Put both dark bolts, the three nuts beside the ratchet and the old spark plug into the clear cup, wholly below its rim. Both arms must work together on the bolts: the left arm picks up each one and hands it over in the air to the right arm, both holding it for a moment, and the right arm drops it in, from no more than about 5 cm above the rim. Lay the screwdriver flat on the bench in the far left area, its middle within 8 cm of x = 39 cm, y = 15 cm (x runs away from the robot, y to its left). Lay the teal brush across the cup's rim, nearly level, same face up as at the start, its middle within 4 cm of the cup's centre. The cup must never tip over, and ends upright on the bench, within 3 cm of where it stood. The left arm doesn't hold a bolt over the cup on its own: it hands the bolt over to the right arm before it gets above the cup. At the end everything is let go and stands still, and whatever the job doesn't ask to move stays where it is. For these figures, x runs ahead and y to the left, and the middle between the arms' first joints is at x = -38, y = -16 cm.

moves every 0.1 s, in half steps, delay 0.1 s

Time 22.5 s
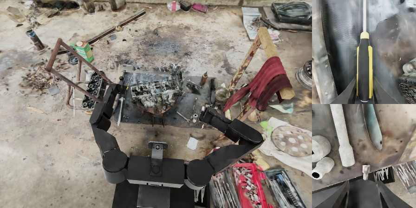C557 R593789393502600504590500457042e631715335 L440799473531586541594479474021e409745377

R507512491 L503498506
R507512491 L502498504
R507510493 L502498504
R506506495 L502500504
hold
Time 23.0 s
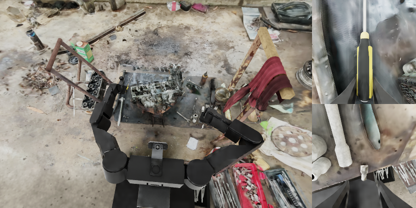C557 R594790392502600503590500456042e631716335 L440799473531586541594479474021e409745377

hold
hold
hold
R500500500500500500483 L502500500500502500517
R500500500500500500483 L502500500500500500517
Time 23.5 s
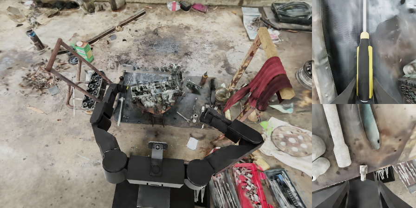C557 R594790392502600503590500456037e631716335 L440799473530586541594479474021e409745378

R500500500500500500492 L500500500500500500515
L496500498
L494498499
L494498499
L494498499
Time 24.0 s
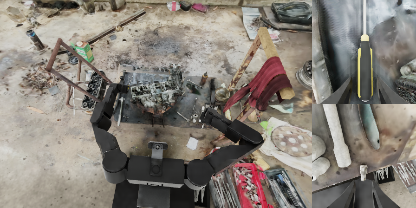C557 R594790392502600503590500456024e631716335 L441799473531586541594479473036e409745378

L489470489
L484442481
L485442485
L490438481504502498500
L502426474504504496500
L499410472508508497500
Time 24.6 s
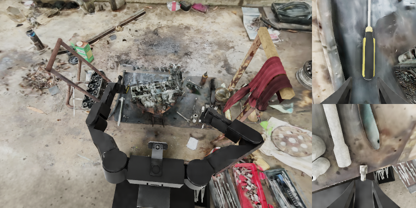C557 R594790392502600503590500456024e631716335 L438792468528588539595481475036e403743374

L506426457508512499500
L521440444510518499500
L532454435508524501500
L535480428504524502500
L537498424502524502500
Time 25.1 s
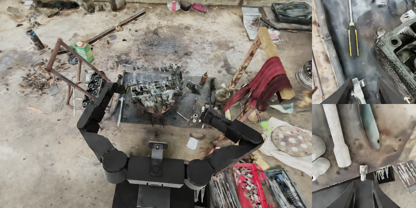C557 R594790392502600503590500456024e631716335 L440778459531586540592484464036e393740367

L537502422502524504500
L523498450502514502500
L523496450502516502500
L528498437502520504500e476488476
L531502423502522504500e469488471
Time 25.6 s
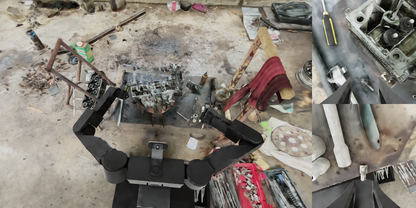C557 R594790392502600503590500456024e631716335 L448778444535586536585487449036e387741362

L517500448502516504500
L525496449502516502500
L528504435500520504500
L532506419502524504500
L519506446500516502500
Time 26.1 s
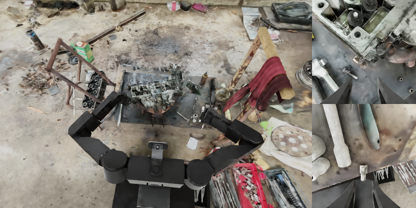C557 R594790392502600503590500456024e631716335 L454778431537587533577492436036e383740357

L521504446500516504500
L526502437502518504500
L534504418503524506500
L519506444500516504500e489488487
L519504446500516504500e489486491
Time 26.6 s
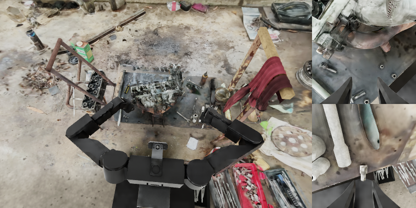C557 R594790392502600503590500456024e631716335 L461779417539588529566495425036e381739354

L520500438503518506500
L532486431506522503500
L534498434506522503500
L529510443504520504500
L523516450500516504500
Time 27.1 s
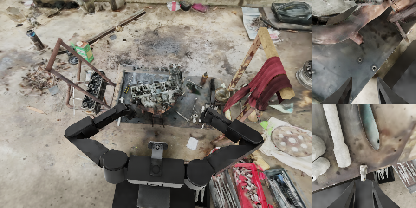C557 R594790392502600503590500456024e631716335 L467780404539589525555499416036e380739353

L513514465498510502500
L512520477
L509524487
L511530487
L511524489
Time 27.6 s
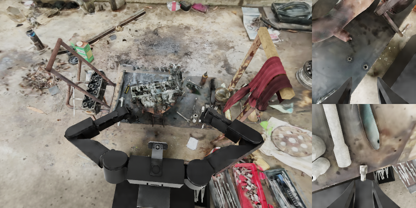C557 R594790392502600503590500456024e631716335 L469784400539589523551501414036e380740353

L511518491e505502506
L509518493
L506516495
L508510501
L506510501
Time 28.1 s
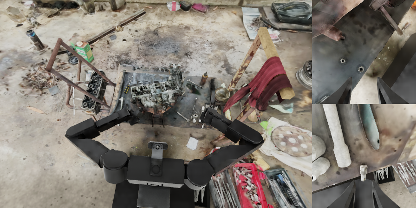C557 R594790392502600503590500456024e631716335 L471789398539589522549500413036e381741354

L506508499
L502506500
L504506498
L502506498
L504506498
L502504500
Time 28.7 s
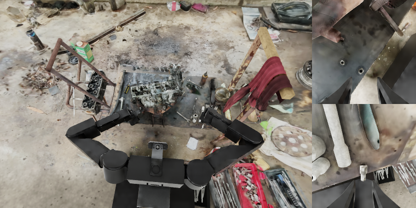C557 R594790392502600503590500456024e631716335 L471789399539589522549500413036e381741354

hold
hold
hold
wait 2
R500508500 L500506504500508500489
R500514500 L501512506500514500489
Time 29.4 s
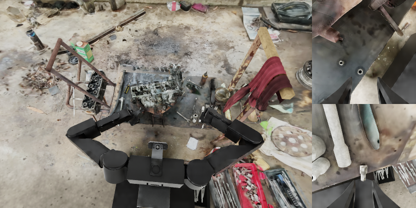C557 R594790392502600503590500456024e631716335 L471790398539589522549500413036e382742355

R500522498 L497514512500512500494
R498522498 L497516512500514502500
R498520500 L499516512500512502500
R496520500 L499514514502508500500
R498522498 L501512510502506500500
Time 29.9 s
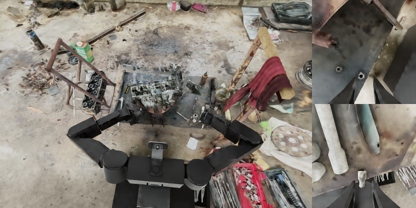C557 R595794392502600504589500455024e632718335 L472794399542589516537499407025e382742356

R496522498 L499512508500504502500
R494514499 L503508506
R494512501 L502508504
R492514501 L502508504
R492516501 L502510500
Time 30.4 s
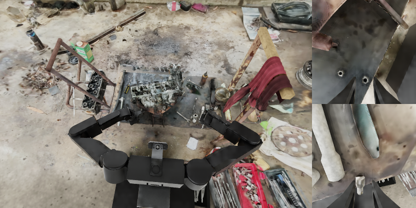C557 R596798392502600504589500455024e632720335 L472796401542589516534501406025e384743357

R490518499 L504514498
R490518501 L504516498
R490514499 L504512498
R490508501 L502508498
R490504503
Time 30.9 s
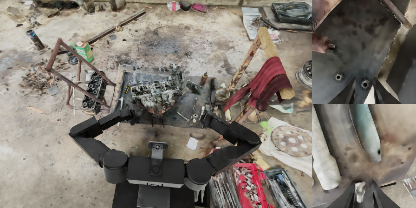C557 R596801392502600504589500455024e631722336 L473799402542589516534501406025e384744357

R492504501e498512502
R492504501
R492504499
R494502499
R492502499
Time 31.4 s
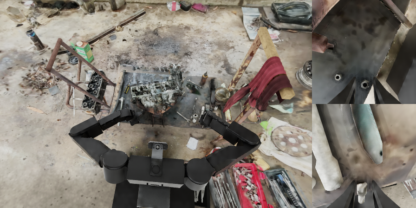C557 R596801392502600504589500455024e631723335 L473799401542589516534500406025e384744357

R494502499
R494502499
R496502498
R496502498
R498502498
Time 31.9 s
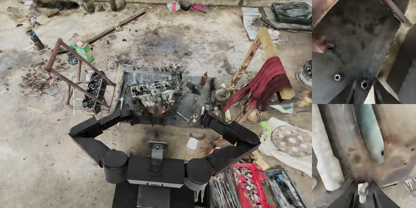C557 R595801392502600504589500455024e631723336 L473799401542589515534500406025e384744357

R498502498
R498502496
R498502498
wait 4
R500502498500500500476 L500500500500500500474
R500502498500500500476 L500500500500500500474
R506496497500502500488 L500500500500500500488
R508496497500502500488 L500500500500500500491
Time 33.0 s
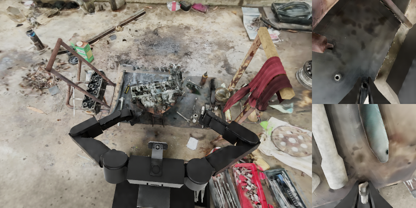C557 R594801392501600504589501455013e631723336 L473799401542589516534500406009e384744357

R508494499502502498488 L498498500500500500491
R508494499 L500498500500500500491
R506494499
R506494499
R506494499
R506494499
R506496499
R502496502
R502496502
R502496502
R502496502
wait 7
R504466502 L499472492
R507432505 L498444482
R518408542510494497490 L517422464504498498491
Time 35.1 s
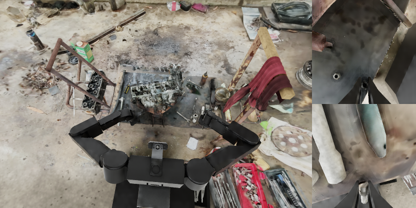C557 R594798391501600501589500455013e631721336 L473798400542590514534499406009e384744357

R525410570516488496490 L530408459508492495491
R531438573514488495490 L547428449506496495491
R539458577514492495490 L556448453506498495491
R531468575514492495490 L564458458506498495491
R521476552510496495490 L547468469506502495491
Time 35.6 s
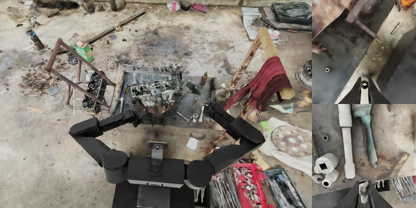C557 R600782404502599512594502467013e631712335 L480785392540590519544499410009e386742359

R519472554510496495490 L548474475506502495491
R522468566512490495490 L553478483504492498491e544496544
R528460580514490495490 L576476473504496496491e564494560
R523470554510496497490 L552482475506504497491
R525472552510498497490 L546490480504502498491
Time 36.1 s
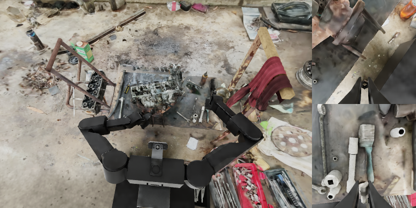C557 R604776417503598521597502476013e629710338 L493780387542588524550499413009e396744369

R524468564512492497490 L549494489502492500491
R532458579516494495490 L576492479502496498491e586490560
R523466556512498495490 L552490481e556474543
R529470551512506495490 L543490488504502500491
R536470563516508495490 L550498493502492500491
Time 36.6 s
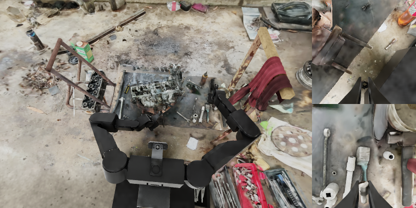C557 R609772428504596527599501483013e626709342 L505779385541587527556500417009e412743379

R541466576520512494490 L575498489502494498491
R541470568520518494490 L580500494502496498491e598478543
R542480556515524493490 L572504513504492500491e592470535
R536490545512524495490 L562504516504492504491
R532494539512524497490 L564512520504494502491
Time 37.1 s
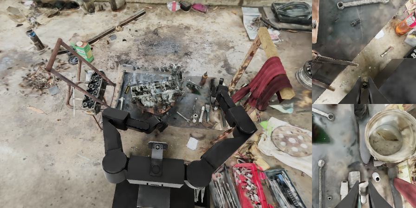C557 R619766441514591539596498471013e622708347 L521780384541586530561498421009e431742387

R531502533512526497490 L563520530502494502491
R527510526508524497490 L556520537502492500491
R525514526508524497490 L550528541500494500491
R527510532510526497490 L547536546e536510501
R525512526508522497490 L534538541498494502491e530510499
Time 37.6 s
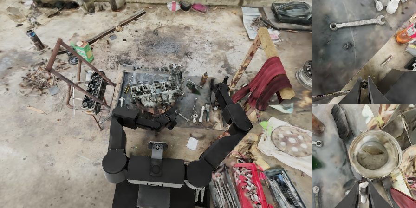C557 R627765447527586544587498451013e618710352 L536783390541585533563500422009e445743389

R529524529508522497490 L526538538500494502491
R531532531508524497490 L523544530
R525536526504522500490 L516546523
R512538519502512502490 L505540516
R509534515502506502490 L501534510
